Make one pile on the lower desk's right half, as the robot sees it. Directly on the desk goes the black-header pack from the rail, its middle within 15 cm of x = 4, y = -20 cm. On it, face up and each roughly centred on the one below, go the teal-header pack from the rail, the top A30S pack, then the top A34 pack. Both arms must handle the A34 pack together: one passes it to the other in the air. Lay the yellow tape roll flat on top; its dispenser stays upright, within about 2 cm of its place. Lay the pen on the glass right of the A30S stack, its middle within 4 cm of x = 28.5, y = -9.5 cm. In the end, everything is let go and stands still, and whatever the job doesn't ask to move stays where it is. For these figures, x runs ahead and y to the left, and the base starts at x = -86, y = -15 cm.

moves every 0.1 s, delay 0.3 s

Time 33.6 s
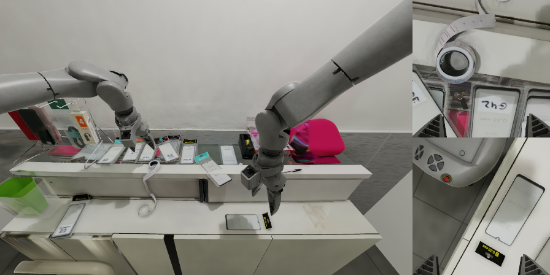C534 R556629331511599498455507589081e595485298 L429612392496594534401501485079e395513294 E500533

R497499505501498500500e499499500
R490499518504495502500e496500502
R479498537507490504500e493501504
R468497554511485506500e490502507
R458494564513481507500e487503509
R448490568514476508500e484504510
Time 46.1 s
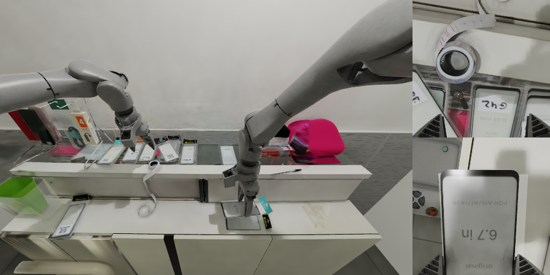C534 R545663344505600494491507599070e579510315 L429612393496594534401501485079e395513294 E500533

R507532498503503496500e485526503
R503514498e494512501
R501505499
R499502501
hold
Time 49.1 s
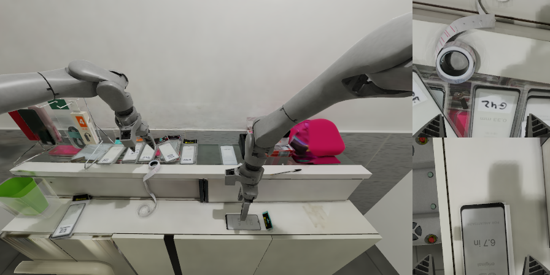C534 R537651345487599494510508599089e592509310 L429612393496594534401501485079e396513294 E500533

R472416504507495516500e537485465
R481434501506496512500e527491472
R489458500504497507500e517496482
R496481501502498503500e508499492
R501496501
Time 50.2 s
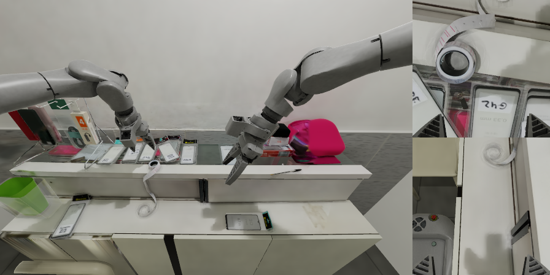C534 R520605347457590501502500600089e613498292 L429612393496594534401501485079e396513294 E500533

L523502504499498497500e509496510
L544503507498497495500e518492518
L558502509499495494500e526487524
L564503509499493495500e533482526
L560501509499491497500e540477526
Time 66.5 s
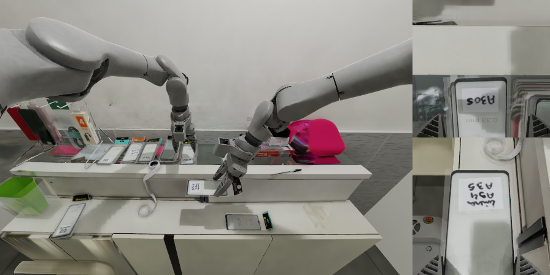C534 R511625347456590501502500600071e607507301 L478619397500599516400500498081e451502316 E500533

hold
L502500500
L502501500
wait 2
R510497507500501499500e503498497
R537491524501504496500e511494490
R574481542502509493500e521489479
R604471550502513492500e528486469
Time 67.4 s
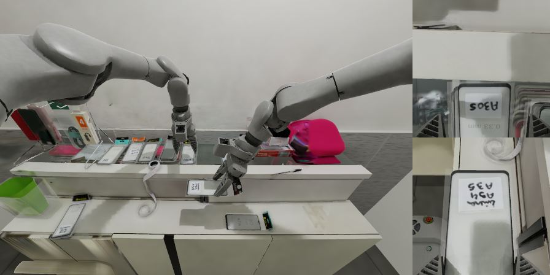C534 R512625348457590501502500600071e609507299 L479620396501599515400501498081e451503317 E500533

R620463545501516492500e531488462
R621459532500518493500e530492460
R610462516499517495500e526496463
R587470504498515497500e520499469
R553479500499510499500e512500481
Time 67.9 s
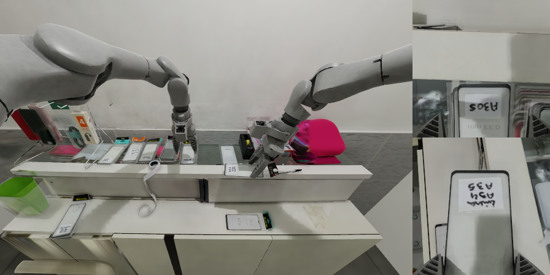C534 R562613365471595508523499597071e618503288 L479620396501599514400501498081e451503317 E500533

R521490500500504500500e505500492
R505496500
hold
hold
hold
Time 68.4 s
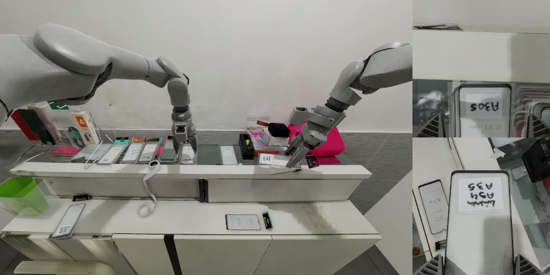C534 R586605365475596511536499593071e625503278 L479620396501599514400501498081e452505317 E500533

L500514504e507513504
L500541509500501500500e517534509
L498551507e520541509
L500533500e512527505
L500511499
hold
L498500500
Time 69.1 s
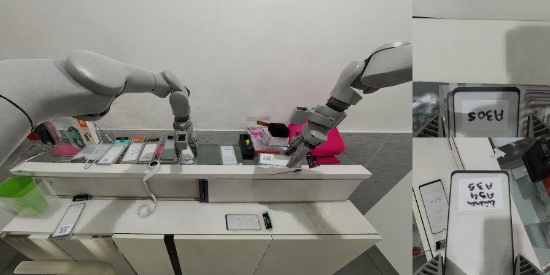C534 R586605365475596510536499593071e625503278 L479634399501599515400502498081e456512319 E500533

hold
L498500501
L498499502
L498499502
hold
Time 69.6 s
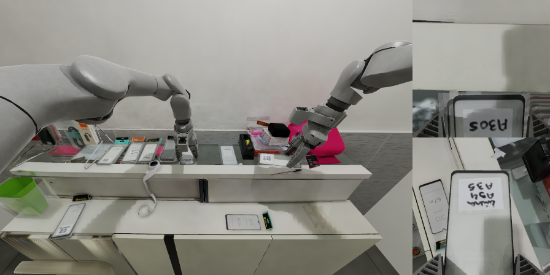C534 R586605365475596510536499593071e625503278 L479634398501599514400501499081e457514319 E500533

hold
hold
hold
L500501500499500500495
L500501500499500500495
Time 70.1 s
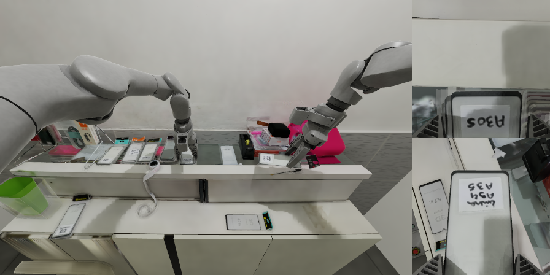C534 R586605365475596510536499593071e625503278 L479634399501599515400501498081e457514319 E500533

L502502498500501500495
L502501498500501500495
L499501500500500500495
L498501501500500500495
L500501500500500500495
L500501499500500500495
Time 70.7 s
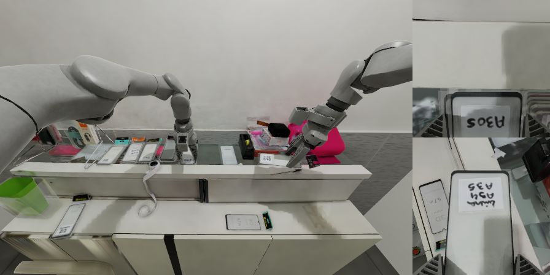C534 R586605365475596510536499593071e625503278 L479634399501599514400501499071e457514319 E500533

L500501500500500500495
L500501500500500500508
hold
hold
hold
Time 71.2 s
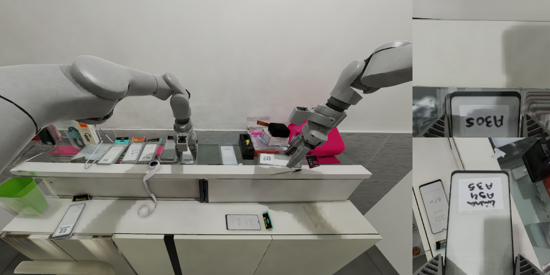C534 R586605365475596510536499593071e625503278 L479634399501599515400501499070e457514319 E500533

hold
L499490500e501496500
L499469500e499485498
L503461501e498482497
L502474503e498490498
L501491502
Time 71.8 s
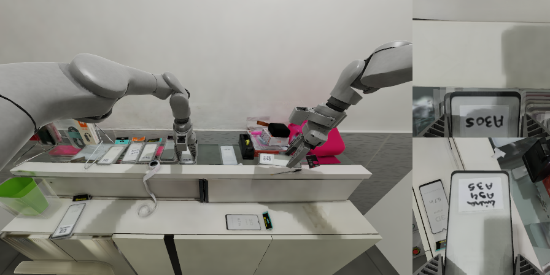C534 R586605365475596510536499593071e625503278 L478630398500599514400501499070e457512319 E500533

L501497501
L502498501
L502498501
L502499501
hold
hold
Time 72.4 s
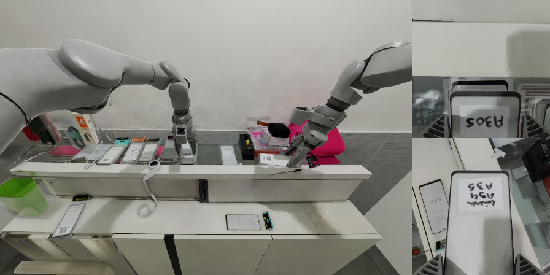C534 R586605365475596510536499593071e625503278 L479624399501599514400501499070e456508318 E500533

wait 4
L500500499500501500500e501500500
L501500495499504500500e497496500
L504498490499509500500e491490498
L503499484499513499500e484484496
L506496477499517498500e479477494
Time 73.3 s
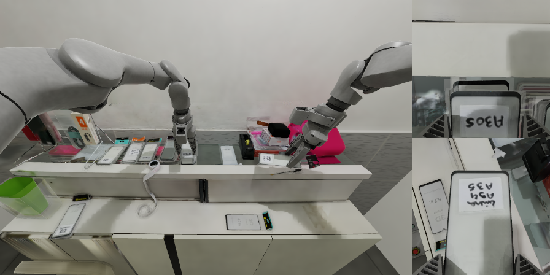C534 R586605365475596510536499593071e625503278 L480623398502599514400501501070e455507317 E500533

L508492472500520498500e476473491
L510489466499522498500e474471489
L512485462499523497500e474472487
L510485457499524497500e473473485
L508484454499525497500e473474483
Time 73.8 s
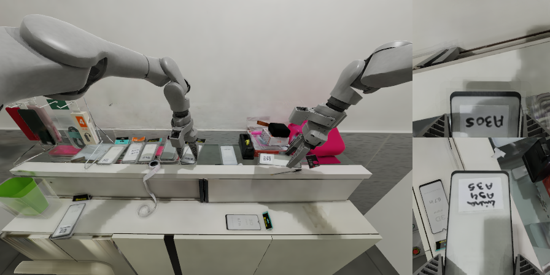C534 R586605365475596510536499593071e625503278 L484621385508599511405504532070e447498314 E500533

L506483455499524498500e475477483
L504484458499521499500e478481484
L502487465499517499500e482485486
L499490473500513499500e486488489
L498493484500508500500e490493492
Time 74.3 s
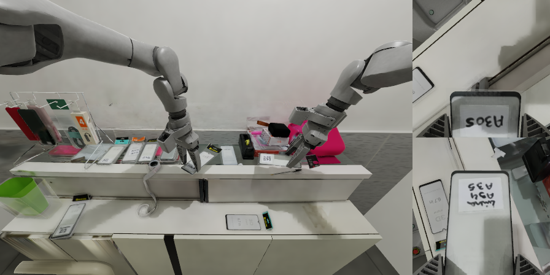C534 R586605365475596510536499593071e625503278 L489614363515599504427508568070e436487308 E500533

L499497495500504500500e496497497
hold
L498502499
L497502499
L497501500
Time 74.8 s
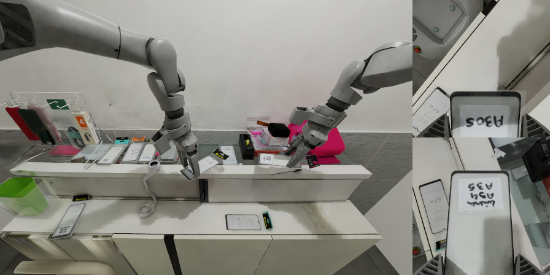C534 R586605365475596510536499593071e625503278 L489611355516599502436509576070e431483304 E500533

L498500501
hold
L502503499500501500500e500502502
L509510496500506500500e503507506
L519519491500512500500e506514511
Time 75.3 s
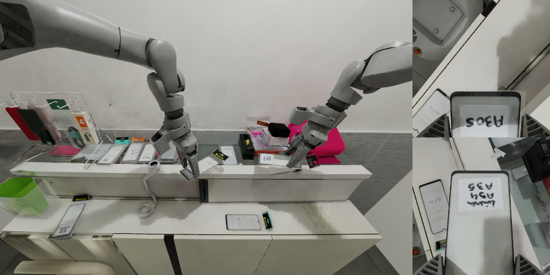C534 R587605365475596510536499593071e625503278 L489611355516599502436509577070e432484305 E500533

L530527484499517499500e508522516
L538533479499520498500e510528519
L543535474498522498500e511533520
L548533471498523497500e512536520
L548531469498522496500e511537518
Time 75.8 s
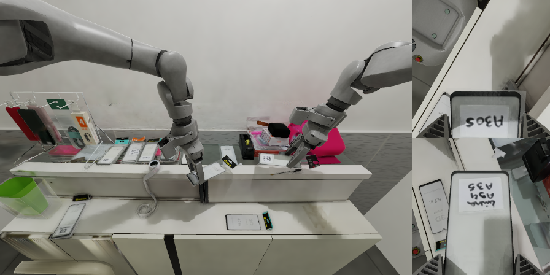C534 R586605365475596510536499593070e625503278 L498619352516599500455507589070e434491309 E500533

L545527469499520495500e509535515
L540520472499516495500e507531511
L533514477499512495500e506525508
L521509484499508497500e504517505
L510505491499503499500e502508503
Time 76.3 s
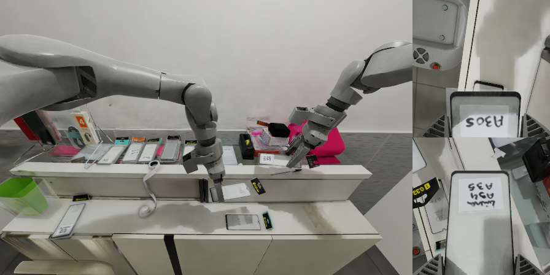C534 R587605365475596510536499593070e625503278 L521631341522597494489508599070e438505316 E500533

L504502495
L501501498
L501501498
L501501498
L501500498
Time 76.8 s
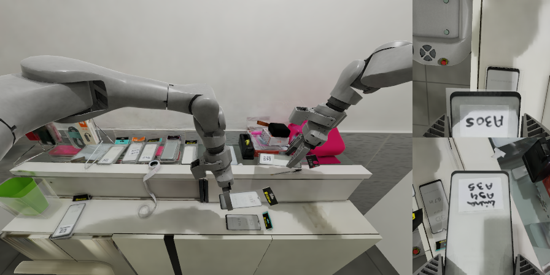C534 R587605365475596510536499593070e625503278 L526633337524597493496509600070e440510318 E500533

hold
hold
L502507501e503504502
L507523505e513512505
L512546510499500501500e527524508
L517564511500500502500e540534508
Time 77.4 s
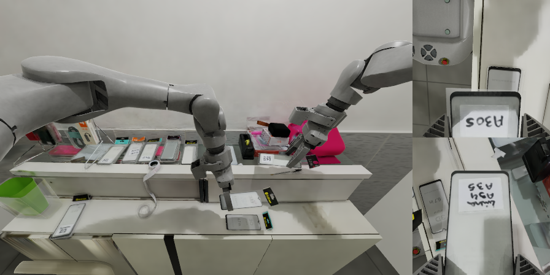C534 R587605365475596510536499593070e625503278 L526634337524597492495509599070e443512318 E500533

L519575509501501503500e548541505
L519578508503503504500e551545500
L519573505504505503500e550544494
L519563501504506502500e544539490
L517546501504506501500e535530489
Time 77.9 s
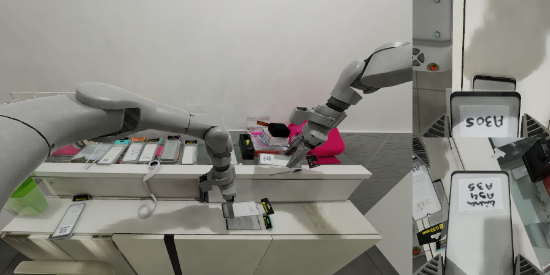C534 R587605365475596510536499593070e625503278 L532664344519598495495506600070e457525320 E500533

L513528499503504501500e523519492
L507512499e510509496
L503503500
hold
hold
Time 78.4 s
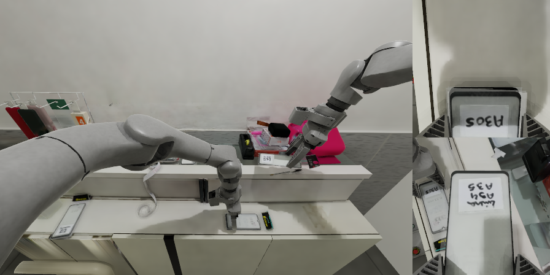C534 R587605365475596510536499593070e625503278 L538684344516599499501501600070e473538316 E500533

hold
hold
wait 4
L500500500500501500516
L500500500500501500516
L500501500500500500510
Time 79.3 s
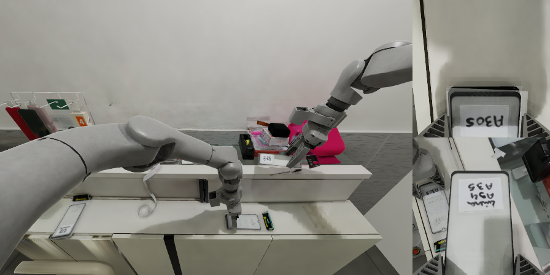C534 R587605365475596510536499593070e625503278 L537684344516599499502500600070e473539316 E500533

hold
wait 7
L496496500e496496502
L484486502498501500500e486485506
L469471504497501501500e473471510
L459457503497501501500e462458511
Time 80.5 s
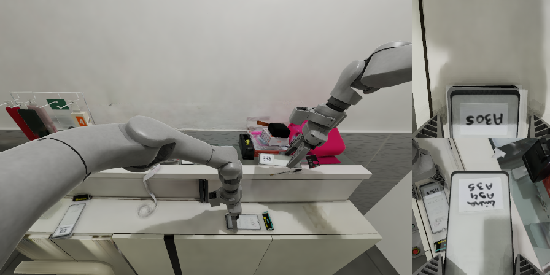C534 R587605365475596510536499593070e625503278 L537684344516599499502501600084e471536317 E500533

L453447497496501500500e455449508
L453443491495501500500e452446502
L461444488496500499500e456449496
L470454486497500499500e464458493
L481469490e476473494
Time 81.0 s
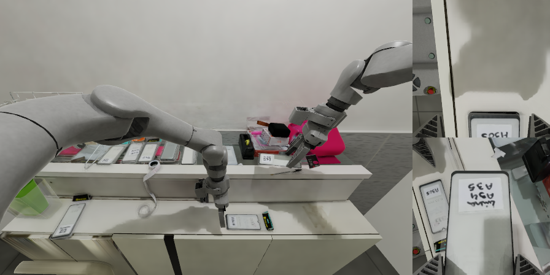C534 R587605365475596510536499593070e625503278 L519665341515599491506508600084e457521320 E500533

L493485496e489488497
L497495500
L499498501
L499498500
hold
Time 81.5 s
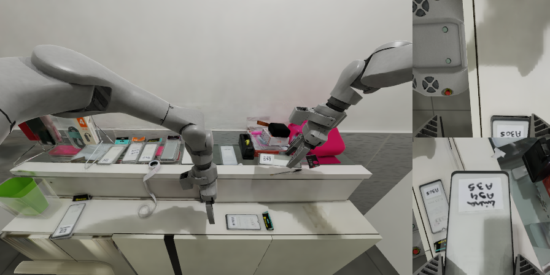C534 R587605365475596510536499593070e625503278 L511653336516598489506511599084e446508318 E500533

hold
L495496504e497496499
L481488513501500501500e492485496
L462476525503500502500e485471490
L447461536506500502500e478458482
L438448538507499502500e472450474
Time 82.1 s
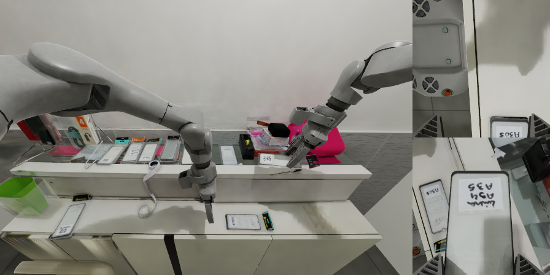C534 R587605365475596510536499593070e625503278 L507651338515598488505511599084e443504316 E500533

L435439533506499501500e469447466
L437435524505499500500e467448459
L445435513505499498500e467453455
L455440503504499496500e468460453
L467448497503500496500e473469457
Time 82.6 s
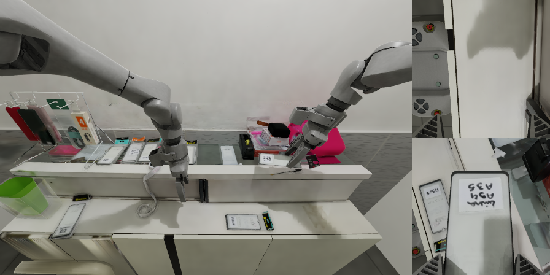C534 R587605365475596510536499593070e625503278 L475629350511599495503505600084e431486305 E500533

L478460496503500496500e479479465
L489475497502501497500e487488477
L496488499e494495490
L500497500
hold
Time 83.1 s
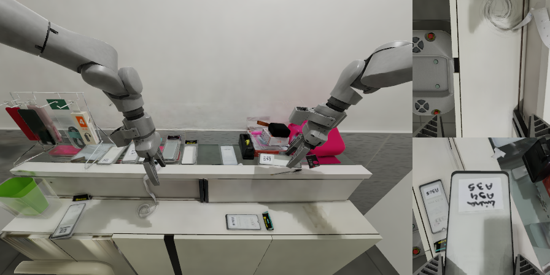C534 R586605365475596510536499593070e625503278 L459608349516599498501501600084e420472289 E500533

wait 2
R483521488498495503500e503513502
R446562457495484511500e511543498
R417585427494477517500e517565490
R428569428495482517500e515558484
R464534459497493509500e508529489
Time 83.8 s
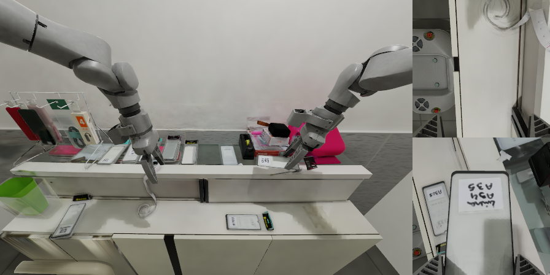C534 R578613360469595507526502596070e626508277 L459608349516599499502501600084e419471287 E500533

R490510488499499503500
hold
hold
hold
R501508502e498501504
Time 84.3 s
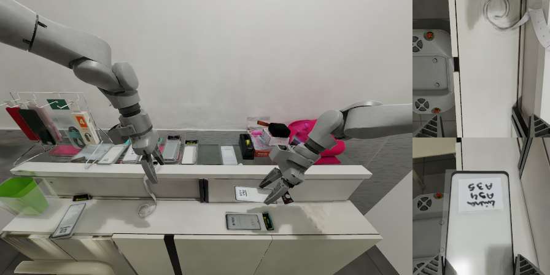C534 R559630342455589497511509599070e630523275 L459608349516599499503501600084e419471287 E500533

R503528505501499498500e495503513
R504554507501498497500e489507524
R502576504501497497500e484513533
R498587499501497497500e479521537
R492588493502496498500e476527536
R486581488502495500500e476531531
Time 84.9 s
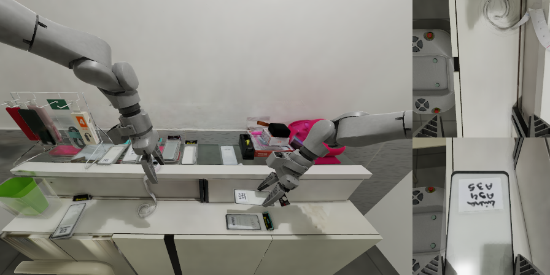C534 R561648347458591500509505599070e627527281 L459608349516599499503501600084e419471287 E500533

R483565486502495501500e478529524
R487542488501496501500e485521515
R493519492e493510506
R498506496
hold
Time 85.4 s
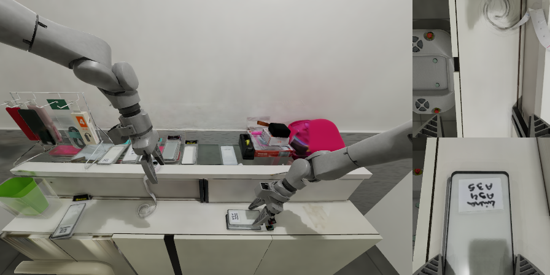C534 R556681345458591502502499600070e618537294 L459608349516599499503501600084e419471287 E500533

hold
hold
R499501499499501500517
R500501499499501500517
R500500500500500500511
R501500500
